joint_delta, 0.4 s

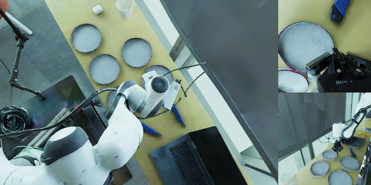R joints -22 60 25 -96 -38 147 -103, 634 32 30, -1 2 -100, -79 -61 0, 3. Camera 500 -61 1185, 7 12 -99, 87 -49 0

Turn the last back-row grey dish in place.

R559443453432543543752497
